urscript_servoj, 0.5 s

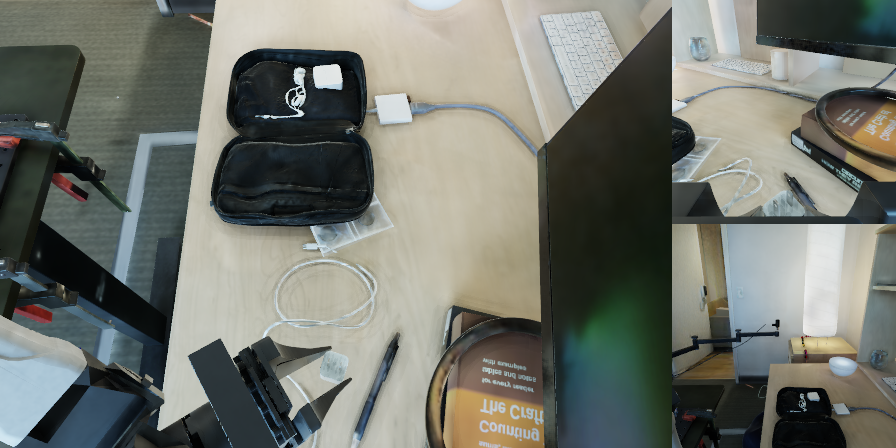R joints -37 155 111 19 -65 -22, 571 -250 67, 85 49 -18, 49 -87 -2, 34. Camera 567 -324 542, 4 46 -89, 100 -7 1
servoj([-0.6507, 2.7047, 1.9384, 0.3269, -1.1299, -0.3830])
rq_move(139)

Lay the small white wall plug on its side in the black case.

servoj([-0.6387, 2.4505, 1.8132, 0.1730, -0.9456, -0.3706])
rq_move(255)
